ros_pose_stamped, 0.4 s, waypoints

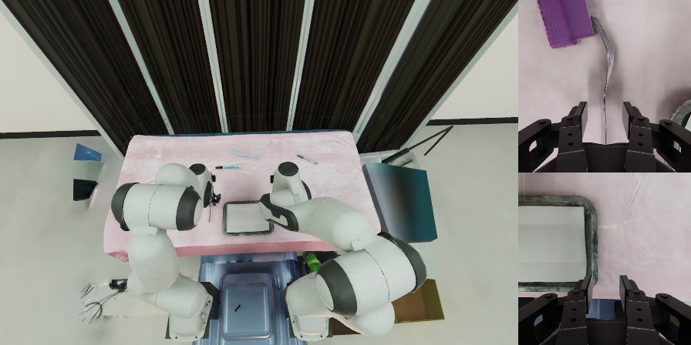R 357 -137 171, 1 2 -100, 4 -100 -2, 28. L 440 210 34, -1 1 -100, 1 -100 -1, 36. Camera -106 -43 1213, 53 0 -85, -1 -100 0
right_pose: {position: {x: 0.3573, y: -0.1369, z: 0.1710}, orientation: {x: -1.000, y: -0.019, z: -0.007, w: 0.011}}
right_gripper: {position: 0.0279}
left_pose: {position: {x: 0.4405, y: 0.2104, z: 0.0343}, orientation: {x: -1.000, y: -0.007, z: 0.003, w: 0.007}}
left_gripper: {position: 0.0360}

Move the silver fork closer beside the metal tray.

right_pose: {position: {x: 0.3564, y: -0.1418, z: 0.1716}, orientation: {x: -1.000, y: -0.023, z: 0.002, w: -0.001}}
right_gripper: {position: 0.0282}
left_pose: {position: {x: 0.4417, y: 0.2091, z: 0.0165}, orientation: {x: -1.000, y: -0.015, z: 0.001, w: -0.001}}
left_gripper: {position: 0.0356}
